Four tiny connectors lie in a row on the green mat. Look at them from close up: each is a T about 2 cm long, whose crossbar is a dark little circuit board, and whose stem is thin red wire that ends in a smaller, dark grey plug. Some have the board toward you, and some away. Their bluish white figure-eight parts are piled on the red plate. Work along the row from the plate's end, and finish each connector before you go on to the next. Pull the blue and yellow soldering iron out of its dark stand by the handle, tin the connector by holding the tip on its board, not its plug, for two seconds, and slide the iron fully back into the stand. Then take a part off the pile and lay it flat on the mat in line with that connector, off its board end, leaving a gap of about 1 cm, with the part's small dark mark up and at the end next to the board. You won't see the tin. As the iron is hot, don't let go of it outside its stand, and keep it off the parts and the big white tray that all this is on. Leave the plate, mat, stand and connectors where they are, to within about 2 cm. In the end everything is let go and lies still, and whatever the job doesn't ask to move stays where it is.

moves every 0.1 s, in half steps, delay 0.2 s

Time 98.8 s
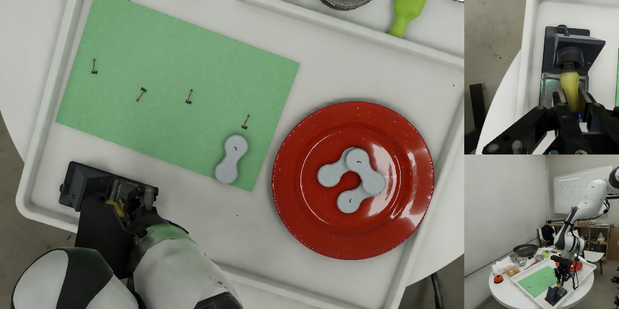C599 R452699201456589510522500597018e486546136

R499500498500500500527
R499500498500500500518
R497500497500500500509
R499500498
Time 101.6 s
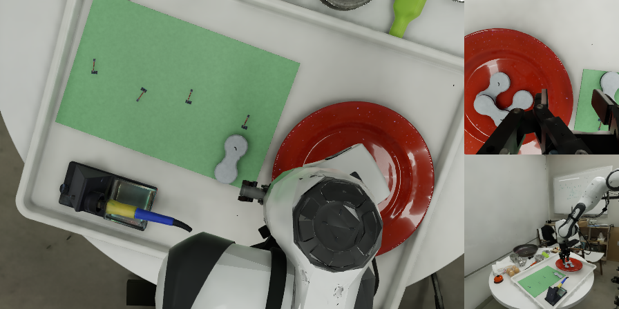C599 R514689209497599484401499516055e498545134

R609530550522392507500
R587544547519412506500
R551554541514440503500
R522560537510460503500
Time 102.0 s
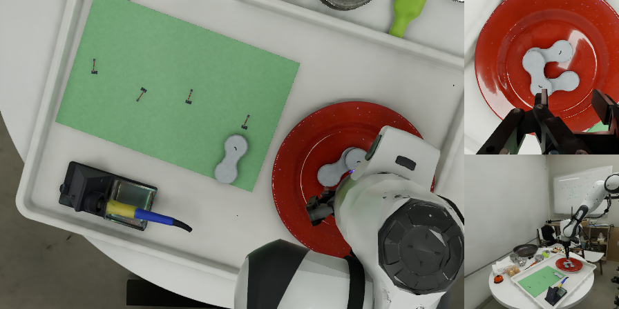C599 R534692213501600494409498459055e509548133

R502548535507476502500
R495534534506484500500
R496518531506488498500
R501508527506490498500
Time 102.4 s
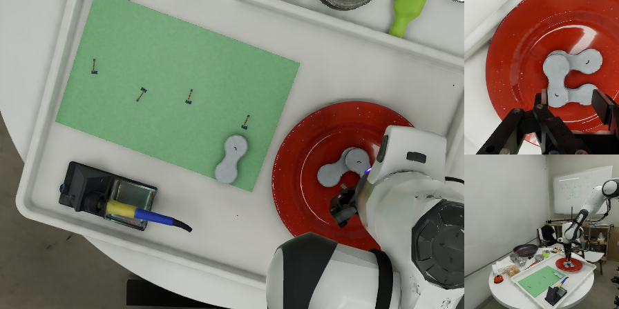C599 R539699214499600497418497443055e515554135

R503504526506492498500
R504504524506492498500
R504504524506492498500
R504506522506492498500
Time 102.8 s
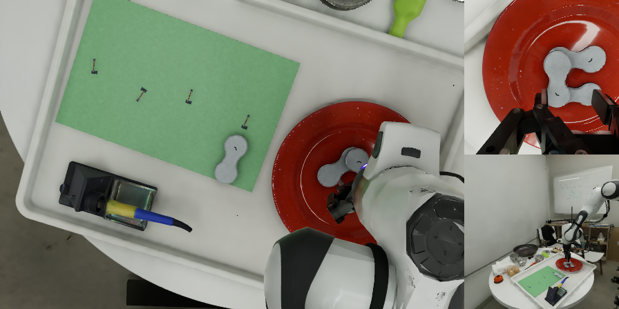C599 R539701215499600497418497442055e515555136

R504506522506494498500
R504506522506494498500
R504504522506494498500
R504504522506494498500
R502504518504494499500
R500502513504494499500
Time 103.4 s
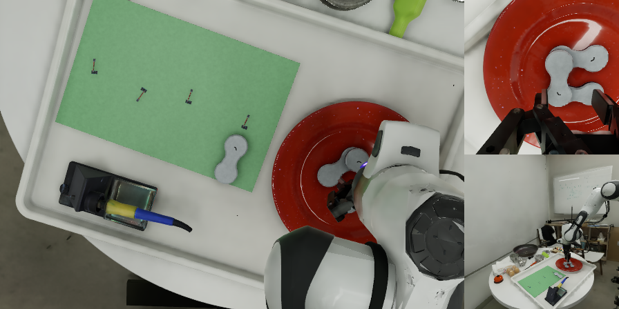C599 R539702217499600498419498442055e516556136

R498502507
hold
hold
hold
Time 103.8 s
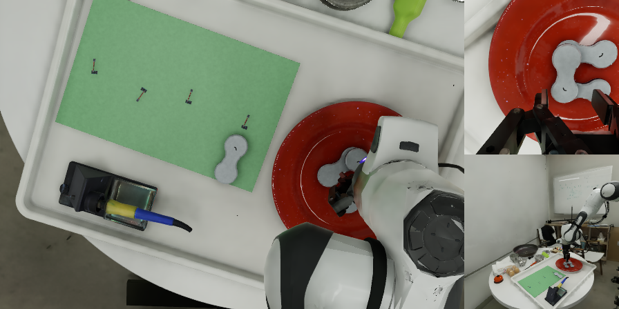C599 R539702218500600500420500440055e516557137

hold
R504506499498502501492
R506512498497502499492
R506514498497502499495
R508518497
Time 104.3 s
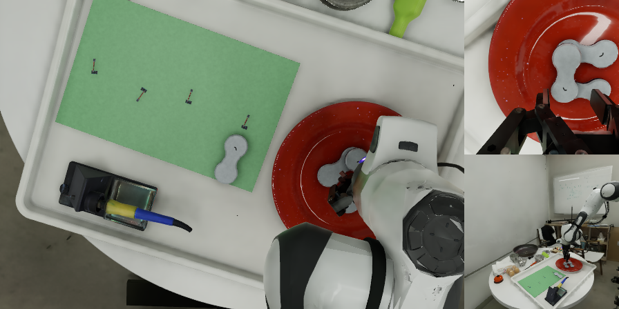C599 R539702218500600500420500440049e516557137

R508520499
R510522498
R510516498
R510514498
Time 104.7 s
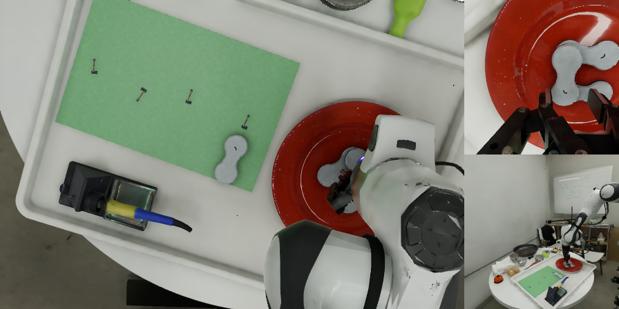C599 R539704218499600499420499440047e516559138

R508512499
R509510501
R508510499
R508508499
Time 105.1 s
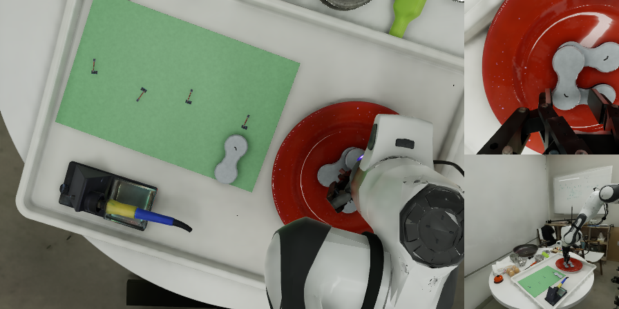C599 R539706218499600499420499440047e516560138

R508506499
R508504499
R508502499
R508502499
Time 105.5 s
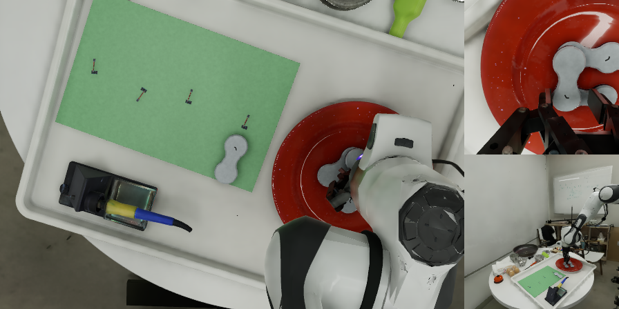C599 R539707218499600499420499440047e517561138

R504500501
hold
hold
hold
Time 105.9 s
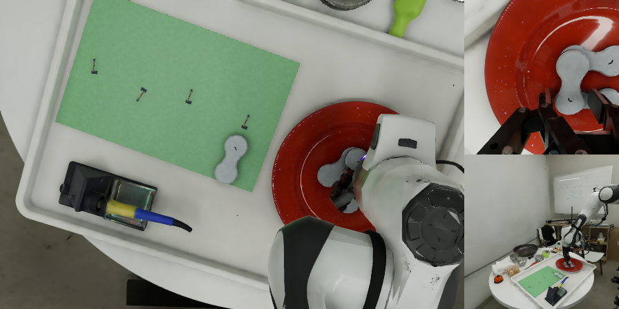C599 R540707218500600499420499440047e517561139

hold
hold
R501500497500500500460
R501500497500500500460
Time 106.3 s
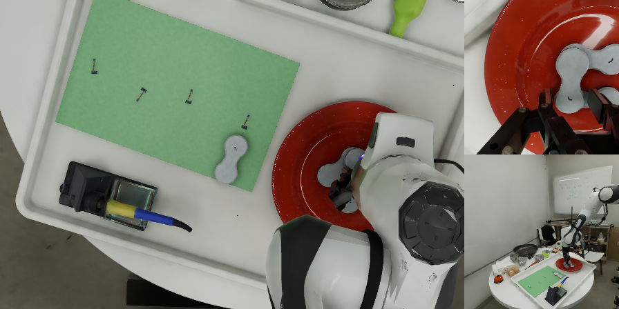C599 R540707218500600499420500440047e516561139

R501500497500500500460
R499500498501500502465
R499500498501500502466
R499500498501500502466
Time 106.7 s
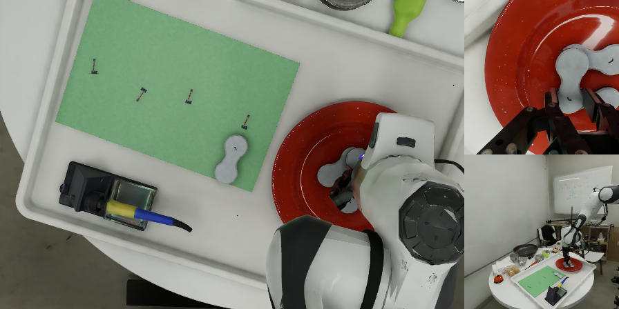C599 R540707218500600499420500440034e516561139

hold
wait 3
R497488499
R497478499
R494444500
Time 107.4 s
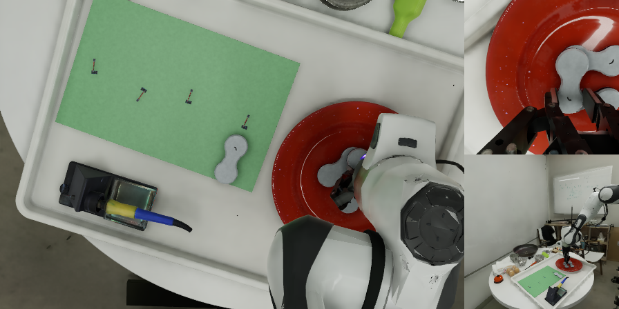C599 R541707218500600499420500440034e516561139

R492412501
R455396505500514500490
R418392502498528501490
R373420501496544501490
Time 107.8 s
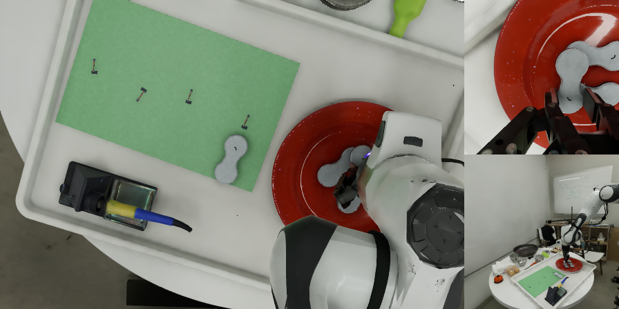C599 R541703220500600501419501441034e516559138

R345450501494554502490
R333474503494558502490
R339488503494562502490
R351490505494564500490
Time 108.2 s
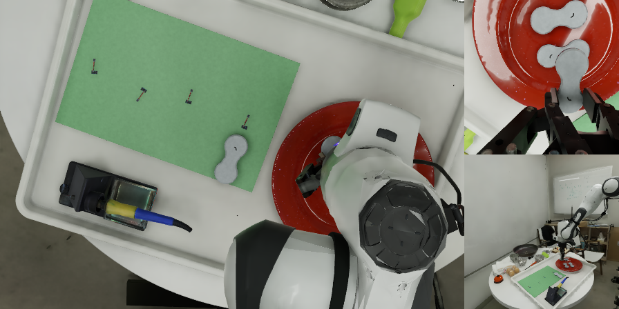C599 R525693225500600502409501458034e508552136

R358488507496564499490
R362488511496564499490
R361490514496564499490
R364496519496562499490
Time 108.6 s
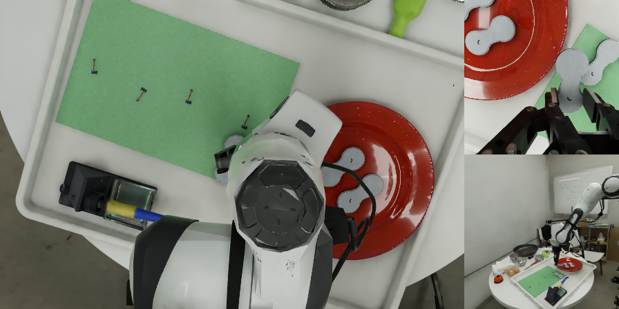C599 R501694227500600501401500487034e495552139

R368502522496560499490
R395528521496550499490
R421554518496540499490
R458568513496526499490
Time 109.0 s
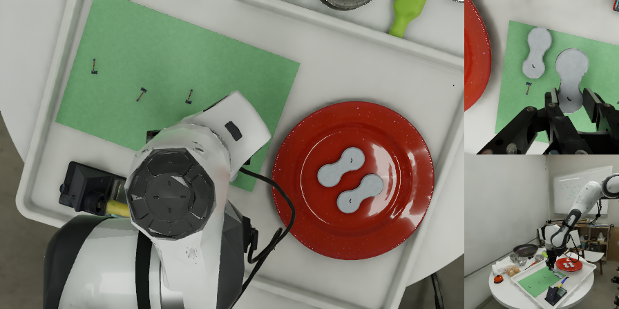C599 R480694230500600501401499516034e484553140

R483572512497516499490
R498556513497510499490
R501538515500506500490
R497518514
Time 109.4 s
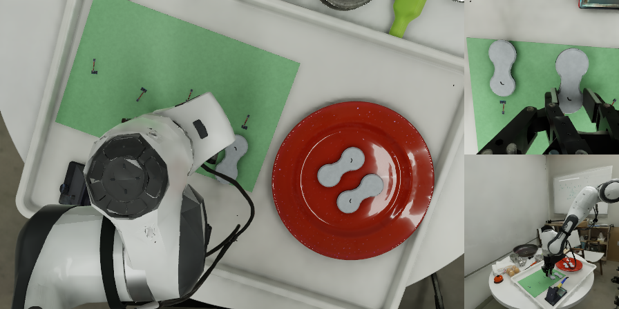C599 R473702230500600500404500528034e479559143

R494506513
R493500509
R493500509
R492502507
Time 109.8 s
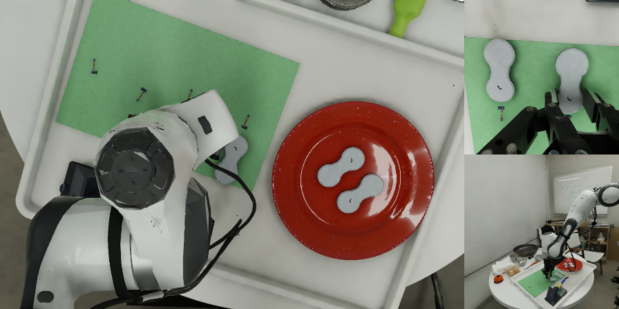C599 R473706231500600500404500529034e479562145

R494502506
R493504505
R493504505
R494502506
R492502507
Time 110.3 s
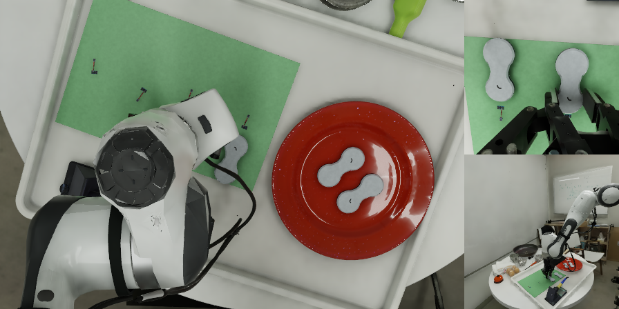C599 R473707231500600500404500529034e479563145

R492500507
R493500505
R494500502
hold
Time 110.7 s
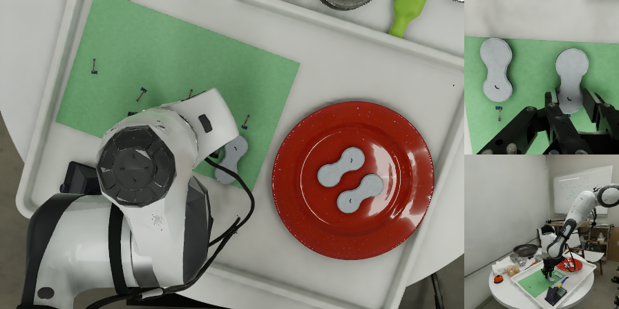C599 R473707231499600500405499530034e478563146

hold
hold
R503498497
R503498497
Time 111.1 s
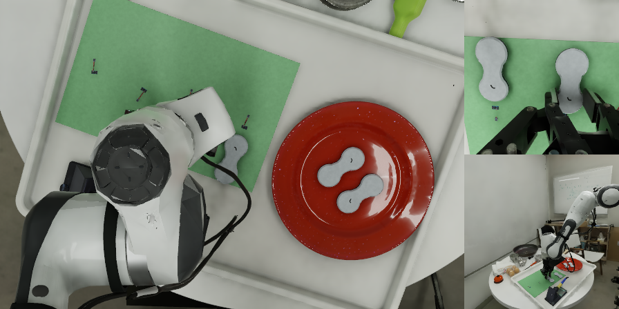C599 R472707232500600501405500530034e477563146

hold
hold
hold
R500504500
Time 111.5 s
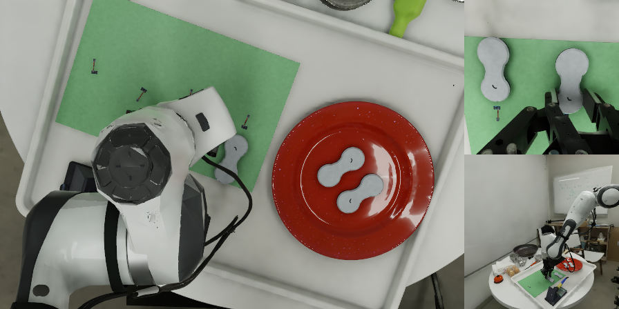C599 R472707232500600500405500530034e477564146

R500510500500498500490
R500510500
R499512503
R499510503
R499508503
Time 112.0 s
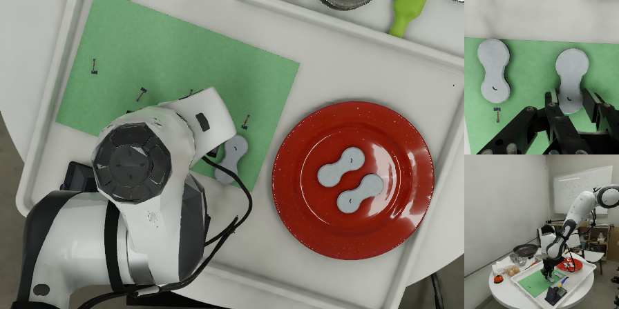C599 R472708231500600500405500530034e477564146

R499508503
R499508503
R499506504
R499506504
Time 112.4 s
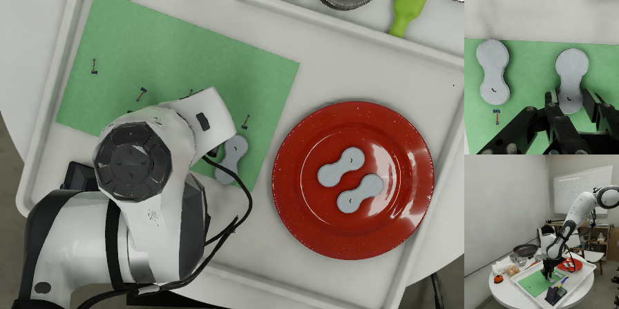C599 R472709231500600499405500530034e477564146

R499504504
R499504504
R499504503
R499502503
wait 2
